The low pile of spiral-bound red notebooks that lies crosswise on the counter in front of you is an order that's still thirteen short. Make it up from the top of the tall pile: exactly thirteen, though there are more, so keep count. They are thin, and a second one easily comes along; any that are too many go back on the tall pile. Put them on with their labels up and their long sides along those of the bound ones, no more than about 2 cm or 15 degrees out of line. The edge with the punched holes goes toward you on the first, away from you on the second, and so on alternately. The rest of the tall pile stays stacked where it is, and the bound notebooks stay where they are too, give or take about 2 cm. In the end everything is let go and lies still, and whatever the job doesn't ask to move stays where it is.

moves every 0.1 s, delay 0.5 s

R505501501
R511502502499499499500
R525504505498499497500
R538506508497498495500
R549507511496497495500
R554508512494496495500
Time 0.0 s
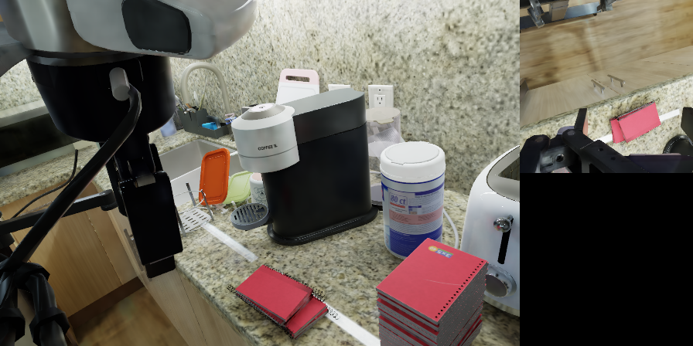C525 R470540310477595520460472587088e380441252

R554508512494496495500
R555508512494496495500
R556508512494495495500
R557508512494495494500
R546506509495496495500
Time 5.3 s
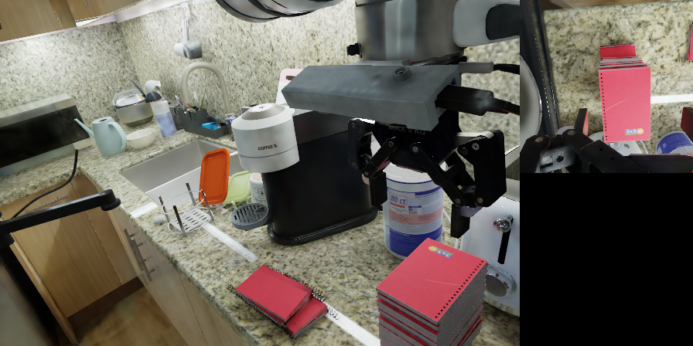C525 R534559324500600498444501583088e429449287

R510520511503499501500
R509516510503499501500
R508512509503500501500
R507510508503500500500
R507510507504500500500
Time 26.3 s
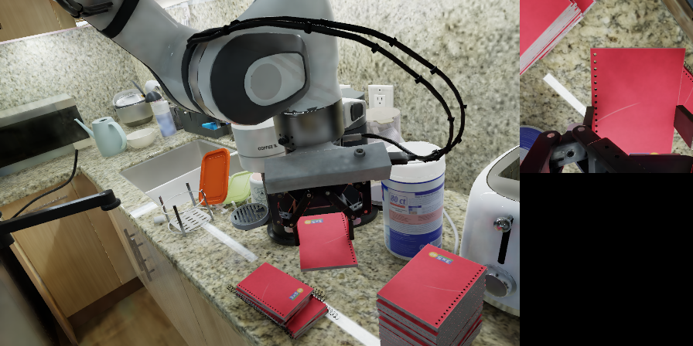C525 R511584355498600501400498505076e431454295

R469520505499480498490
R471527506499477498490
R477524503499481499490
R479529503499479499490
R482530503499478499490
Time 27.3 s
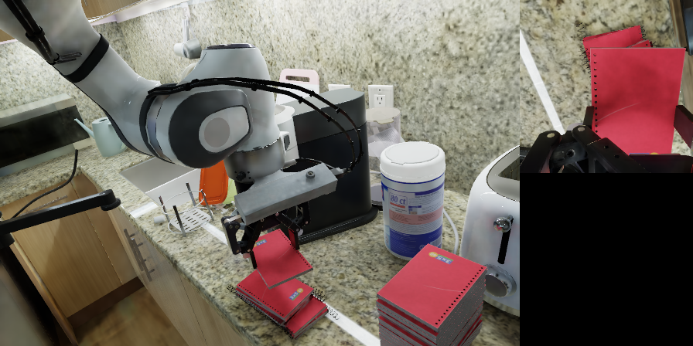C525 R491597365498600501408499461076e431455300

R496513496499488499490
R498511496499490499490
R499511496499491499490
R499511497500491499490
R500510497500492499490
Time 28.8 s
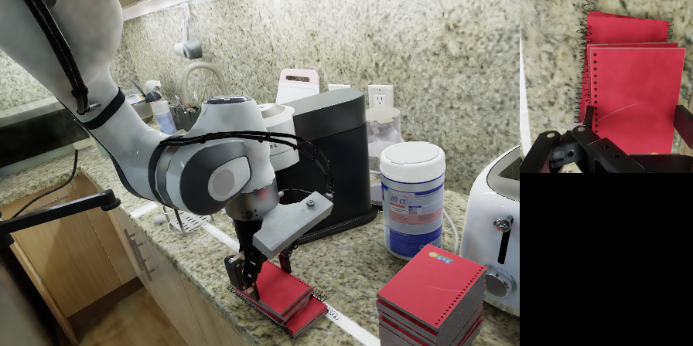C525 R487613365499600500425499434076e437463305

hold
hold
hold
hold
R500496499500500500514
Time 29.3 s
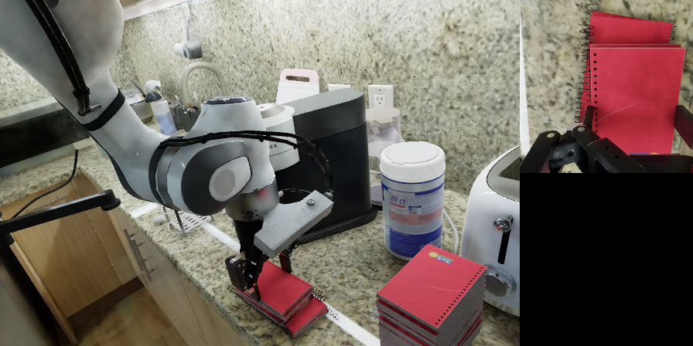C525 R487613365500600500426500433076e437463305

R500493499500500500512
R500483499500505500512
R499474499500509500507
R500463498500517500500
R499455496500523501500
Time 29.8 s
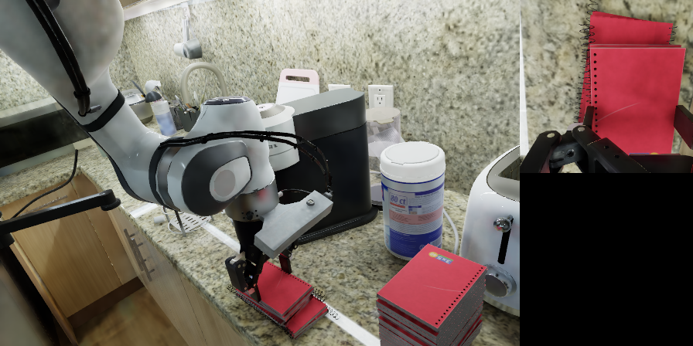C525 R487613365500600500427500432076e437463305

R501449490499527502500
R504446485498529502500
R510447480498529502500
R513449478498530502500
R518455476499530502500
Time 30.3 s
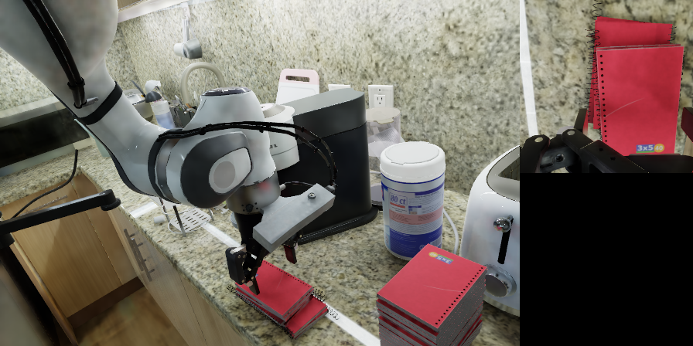C525 R489610366501600501423501436088e436461304

R522461476499530503500
R527471476499529503500
R530479475499529503500
R521487483500522503500
R522492484500521503500
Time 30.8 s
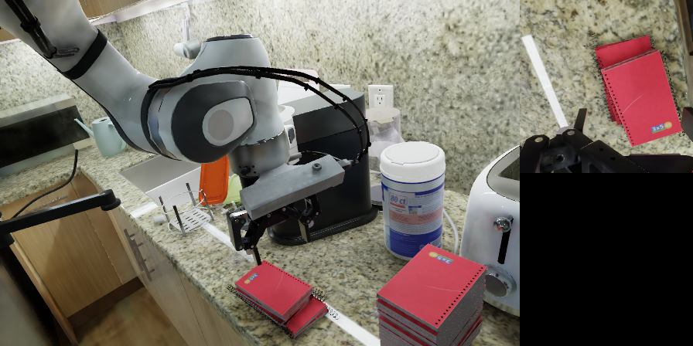C525 R496592362502600501406502467088e430454298

R524495484500522504500
R520497488500519504500
R525499486500521504500
R529500485500523504500
R524500489500520504500
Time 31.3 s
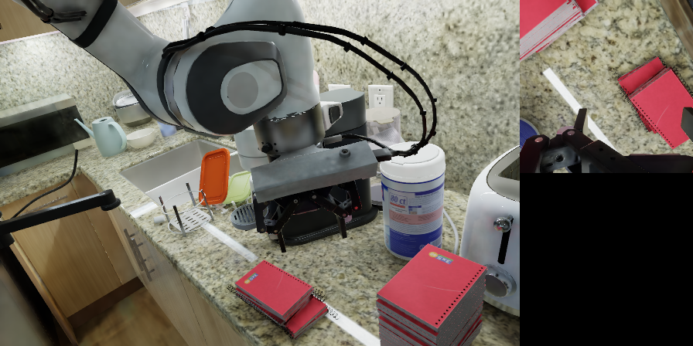C525 R509584352503600500400503497088e429452294

R528500487500521504500
R530500486500523504500
R523500491500519503500
R525502490500521503500
R524503491500522503500
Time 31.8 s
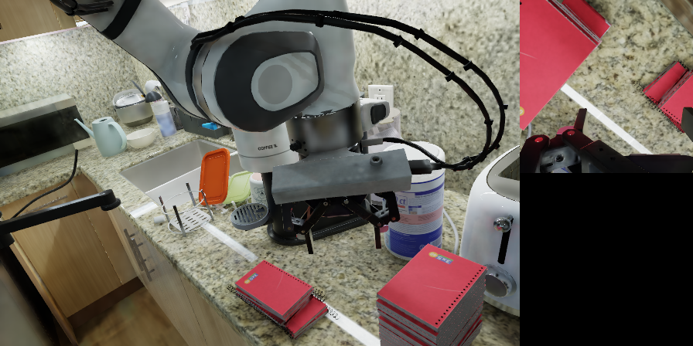C525 R518583345503600500402503517088e431453293

R519502493501519504500
R518502494501519504500
R516502495501519504500
R515502496500518503500
R511502499500515503500
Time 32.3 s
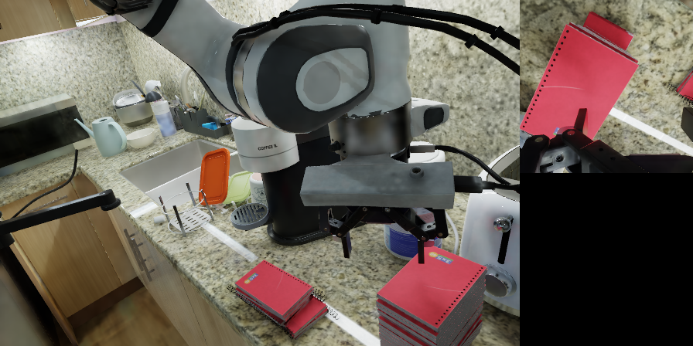C525 R530584338503600500409503541088e437457293

R508502501501514504500
R506501502501514504500
R506500501501515504500
R506500501501515503500
R504500501501513503500
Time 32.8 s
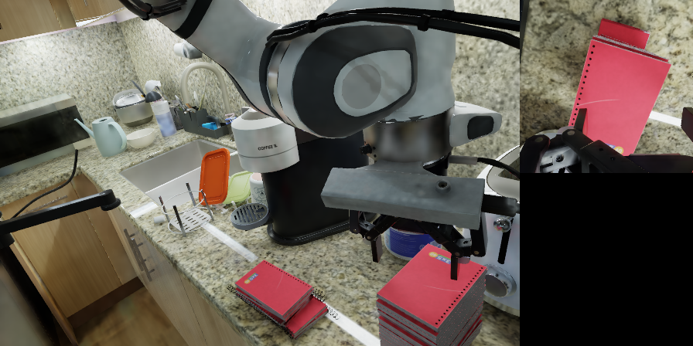C525 R538585333503600500419503559088e441460294

R503500502501513503500
R502500502500514503500
R501500504500512503500
R499499505500508504500
R497499506501506504500
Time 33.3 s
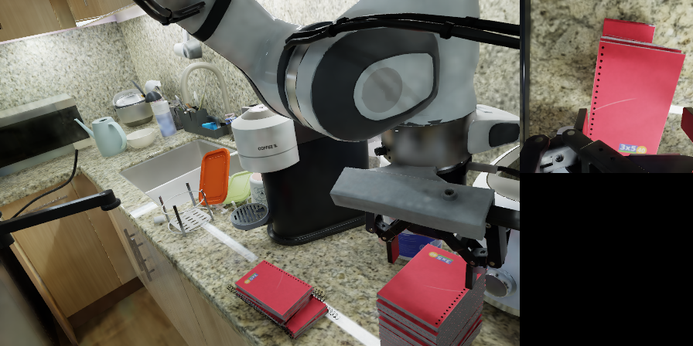C525 R542586331503600500428502570088e443462295

R496498507501504503500
R496498506501504503500
R496498506500504503500
R497498505500503503500
R498498504
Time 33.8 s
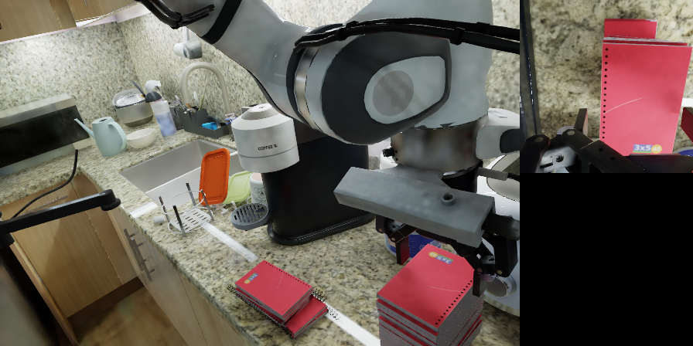C525 R544587330503600500436502576088e444463295

R499500503
hold
hold
hold
hold
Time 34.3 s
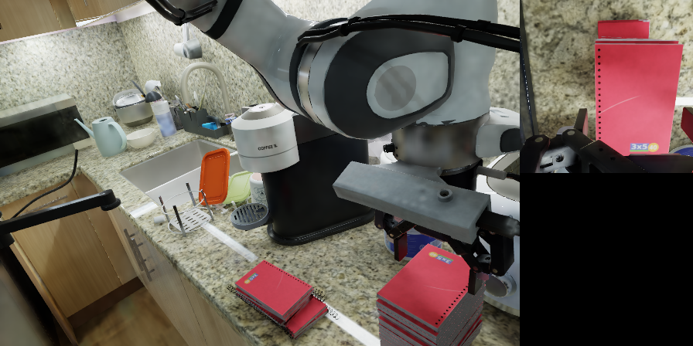C525 R543586331500600500438500579088e444463296

hold
hold
hold
R499502499
R498506498
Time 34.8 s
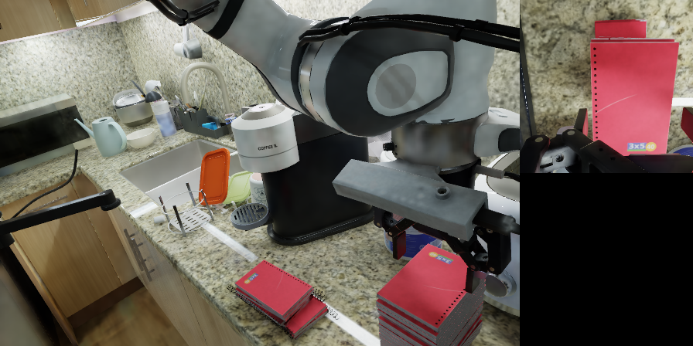C525 R543586331499600500439500579088e444464296

R498508498
R498509498
R498508499
R499506499
R500504500
R501503500
R501502500
R501502500
R501502500
R501502500
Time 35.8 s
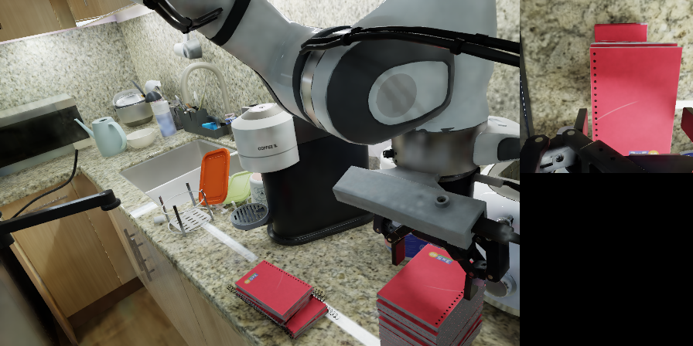C525 R542589331498600499439499579088e445465297

R500502500
hold
R498501499501499499478
R498501499501499499478
R498500500500499500480
R498499500500499500490
R497496500500499500460
R498495500500499500460
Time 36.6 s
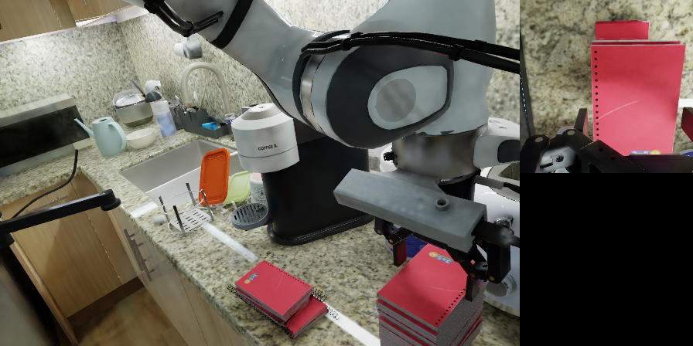C525 R543589331499600500439500579087e445465297

R496490501500505500460
R494486502500510500490
R486483507500518501490
R478481511500524501490
R467482516499528501490
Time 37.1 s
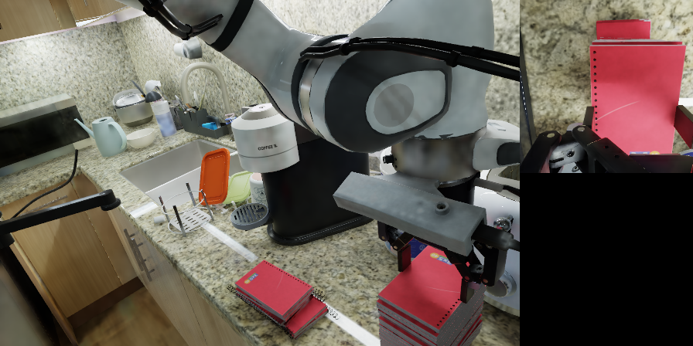C525 R543590331500600500439500579076e445465297

R458483519499530501490
R453487522499529501490
R452490522499528501490
R460492516499523500490
R462493515499522499490
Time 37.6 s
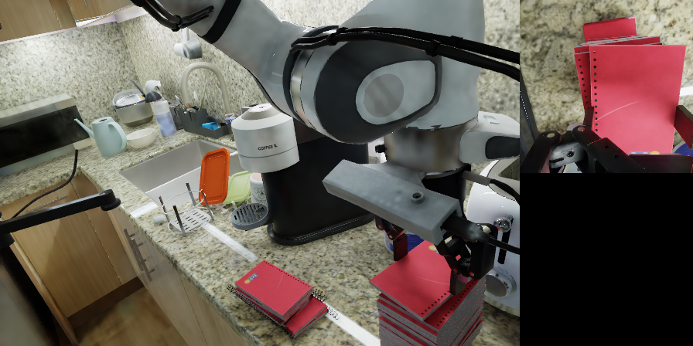C525 R541587334501600501451499587076e442463297

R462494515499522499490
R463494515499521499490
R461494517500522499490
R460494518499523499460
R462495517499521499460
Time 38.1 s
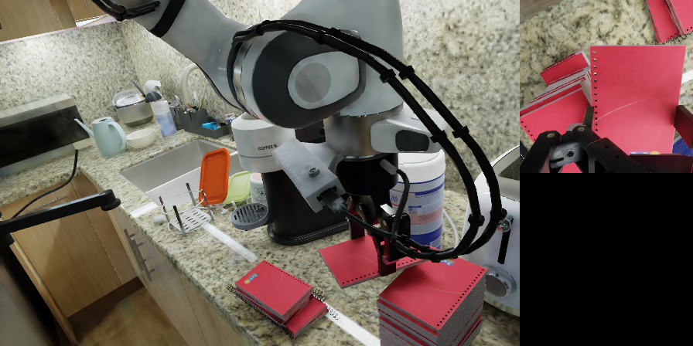C525 R526585343499600500481499598076e434458300

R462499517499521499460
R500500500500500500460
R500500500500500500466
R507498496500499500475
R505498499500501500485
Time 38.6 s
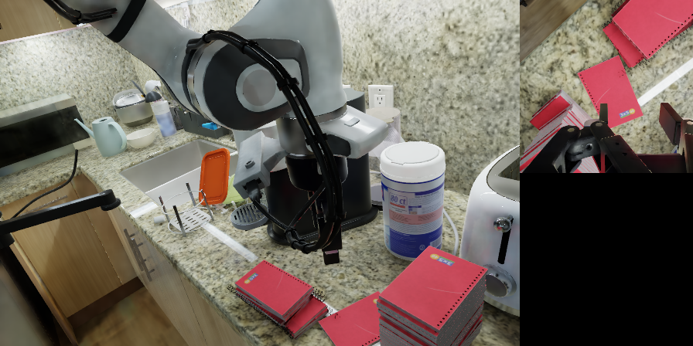C525 R513585351499600501503499600053e428454301

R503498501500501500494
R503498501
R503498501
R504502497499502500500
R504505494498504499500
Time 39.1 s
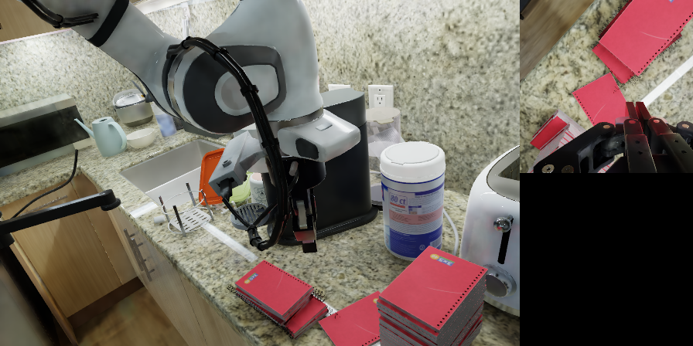C525 R507586354499600501512499599003e425453301

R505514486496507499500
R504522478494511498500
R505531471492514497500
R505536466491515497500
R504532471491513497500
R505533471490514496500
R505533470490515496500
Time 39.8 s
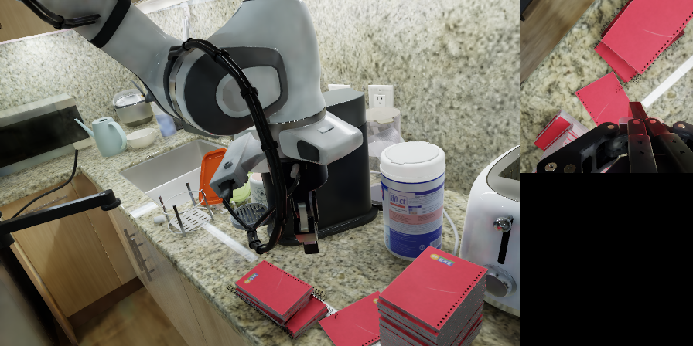C525 R507586353499600501514500599000e425453301

R505530474491513496500
R505532475491512496500
R505532478492510496500
R505531481493509496500
R505524486494506497500
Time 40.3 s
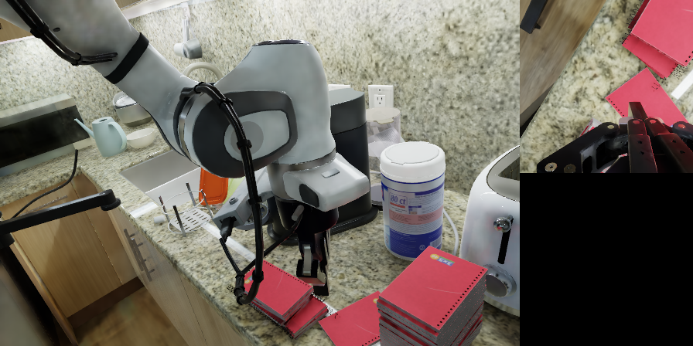C525 R508597342499600493530507595000e428457305

R505521490495504497500
R505518493496502498500
R505516495497502498500
R505514496498501498500
R506513497
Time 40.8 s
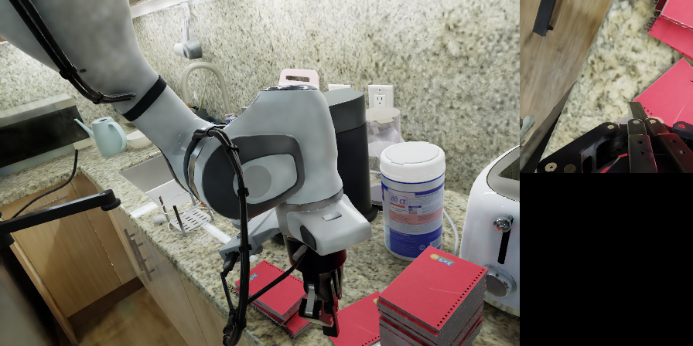C525 R508608334500599485544513589000e431462310

R505511498
R505511499
R504511499
R504512500
R504510500
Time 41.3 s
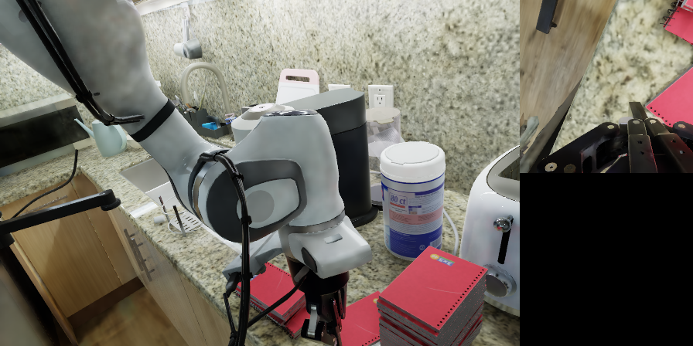C525 R508615330501598483546515588000e433466313

R504508501
R504506502
R505505503
R505504503
R504504503
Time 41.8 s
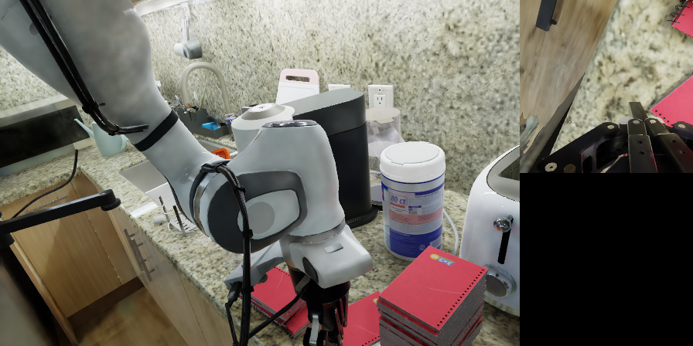C525 R509618329502598482546515588000e434467314

R503503502
R502502502
hold
hold
hold
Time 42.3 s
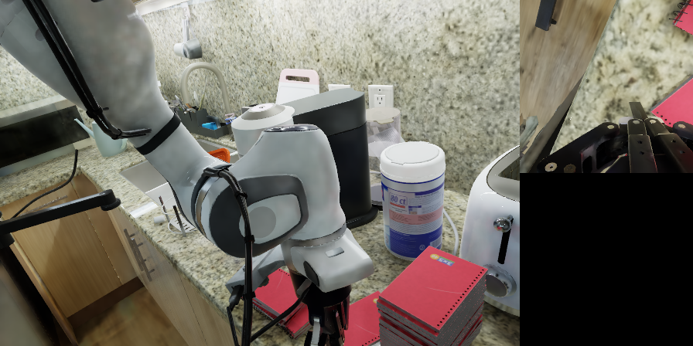C525 R509619329502598482546515588000e434468315

hold
hold
hold
hold
hold
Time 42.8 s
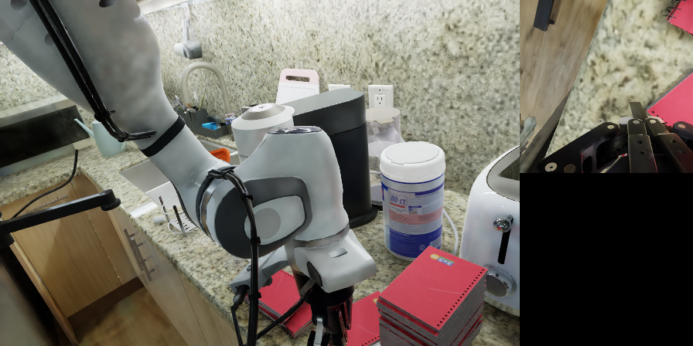C525 R510620330502598482547515587000e435470315

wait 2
R499501500
R499503501499500501500
R500503503
R502503504
R505503506
R507503507
R510503509
R512503510
R514503512
R516504512
R517504514500499501500
R517504515
R515504517500494501500
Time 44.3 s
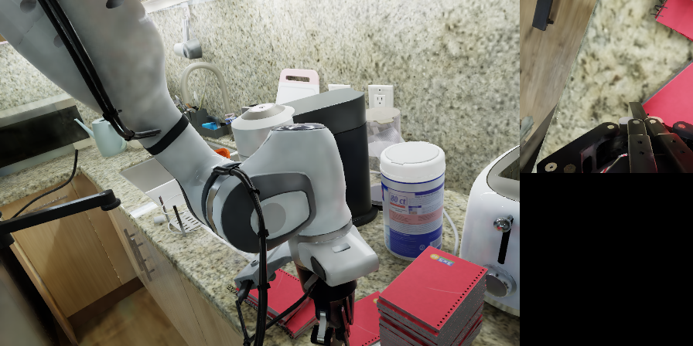C525 R512620332502598481547515587000e436471316

R512504518499490501500
R508504519499485501500
R505504519499481501500
R502504519499479501500
R500503519499477501500
